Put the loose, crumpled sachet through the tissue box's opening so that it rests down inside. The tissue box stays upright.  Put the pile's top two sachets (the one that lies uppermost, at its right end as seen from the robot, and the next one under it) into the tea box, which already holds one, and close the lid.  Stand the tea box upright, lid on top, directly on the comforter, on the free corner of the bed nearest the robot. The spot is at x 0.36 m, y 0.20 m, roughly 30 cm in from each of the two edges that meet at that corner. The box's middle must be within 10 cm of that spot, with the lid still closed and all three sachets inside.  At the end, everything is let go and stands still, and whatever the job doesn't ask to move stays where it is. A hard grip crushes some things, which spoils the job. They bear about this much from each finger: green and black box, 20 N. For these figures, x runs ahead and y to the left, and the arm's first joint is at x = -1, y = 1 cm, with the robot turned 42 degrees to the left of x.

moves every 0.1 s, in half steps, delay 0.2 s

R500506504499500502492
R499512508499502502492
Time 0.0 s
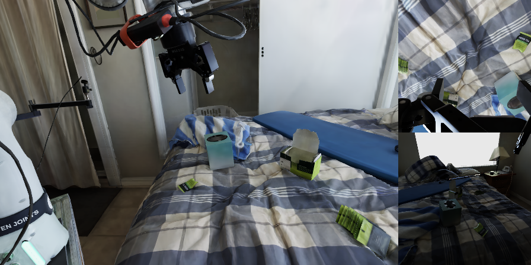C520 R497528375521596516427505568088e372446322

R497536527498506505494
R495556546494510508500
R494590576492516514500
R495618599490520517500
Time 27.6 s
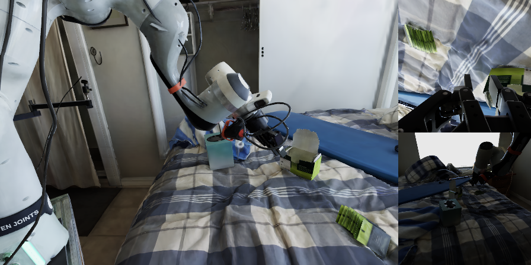C520 R565588401559581491475528593027e446468373

R654570383479484488500
R647568400480484491500
R637566415482484492500
R633564429483486494500
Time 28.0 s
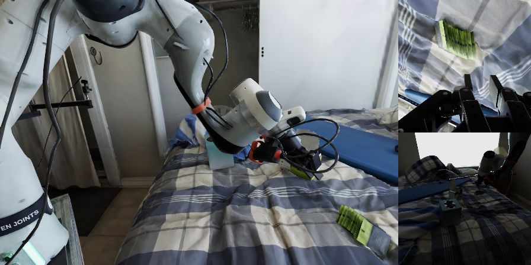C520 R583597380562577485474538589027e458480370

R631564439485486495500
R630564441486490496500
R627564439486492496500
R607554452489494495500
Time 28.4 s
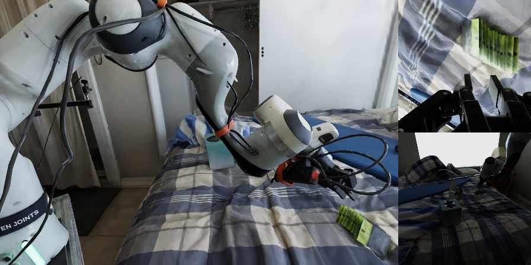C520 R599604366564575482470546583027e467494363

R588546465493494497500
R562532484495496498500
R543520497
R529510504
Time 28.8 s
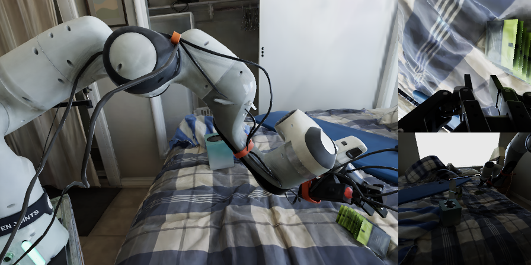C520 R611611357565573480468551580027e473508355

R521506507
R515506505
R512506503
R509506500
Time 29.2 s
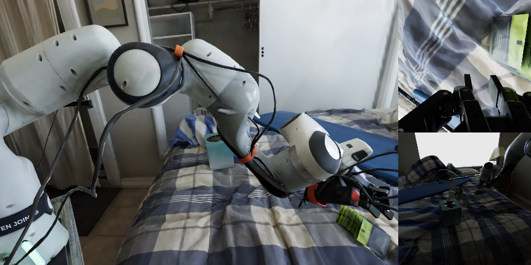C520 R614612357566572479468552580027e474513354

R505504498
hold
hold
R497496501
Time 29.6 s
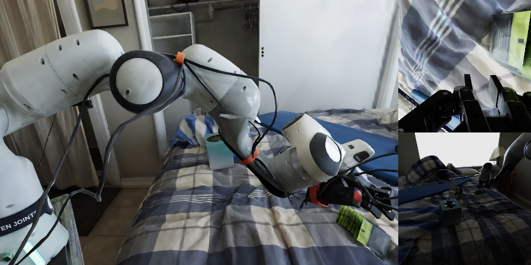C520 R616613357566572479468552579027e474516353

R497496503
R497498503
R497498503
R497498501
R496498500
R496498500
R500510504
R506522507498498499500
R508534510499496497500
R515542511497494497500
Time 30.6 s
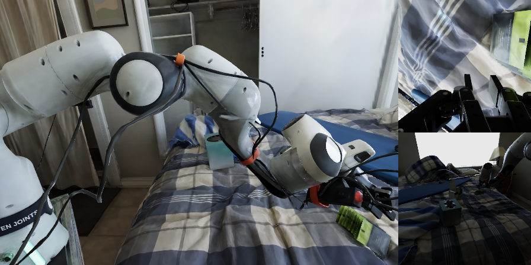C520 R616613357566572480468552579027e474517353

R515540516497494497500
R514534517
R513526515
R510518511
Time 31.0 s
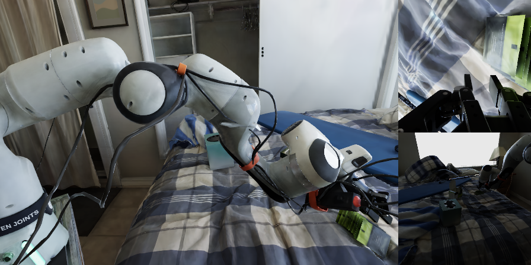C520 R616618359566572480466552578027e475521353

R508512506
R504510500
R497510497
R491510491
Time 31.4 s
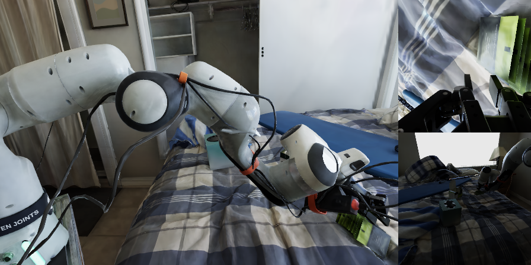C520 R616620360566572481465553578027e475524353

R487512490
R488510492
R483510494
R481508494
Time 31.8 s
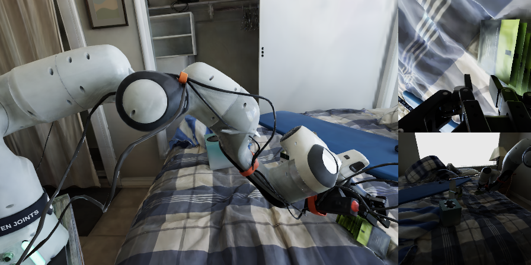C520 R616621359566572480466553577027e475524354

R476510494
R475510491
R476508494
R479506493
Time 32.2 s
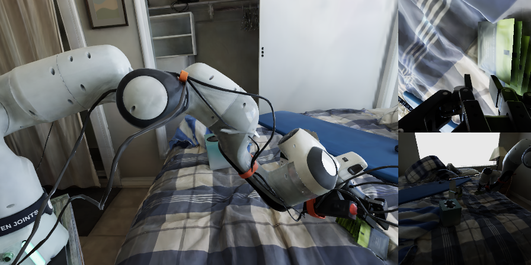C520 R615622359567571480466553577027e475524354

R481504494
R481504494
R481504494
R481504494
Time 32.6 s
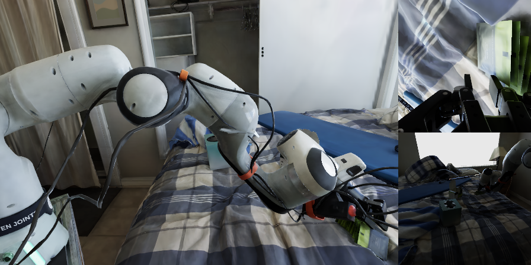C520 R615623358568571480466554577027e474523355

R483504494
R485504495
R490504498
R494504499
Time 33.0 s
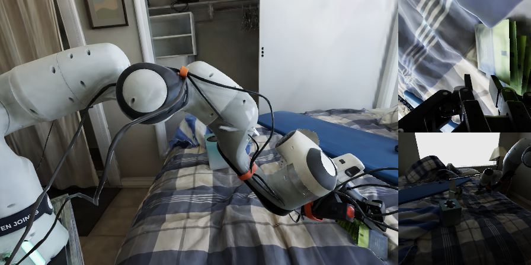C520 R613623358568571481466554577027e474522355

R496504498
R498506499
R501504498
R501504498
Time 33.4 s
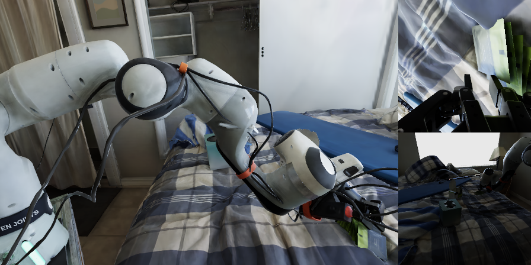C520 R612623358567571481466553578027e474520356

R501504498
hold
hold
hold
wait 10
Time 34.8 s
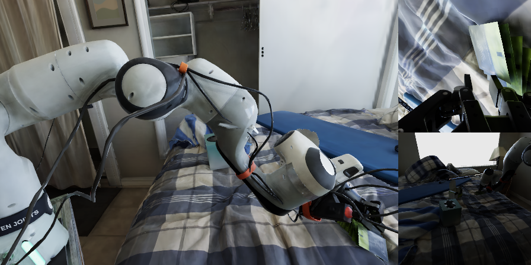C520 R612623357567571481466553578027e474520356

hold
hold
hold
hold
hold
R503500503
R500502500
R499502497
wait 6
R500498504
R500498504
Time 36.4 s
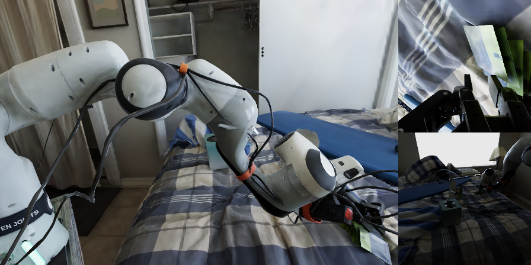C520 R612624357567571480466554577027e474521355

R500498504
R500498504
R500498504
R500498504
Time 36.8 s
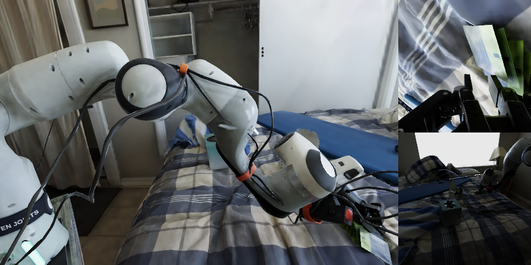C520 R612624356567571480466553577027e474521355

R502492505
R506488505
R496466494
R485446484
R483446484
R483452484
R484462486
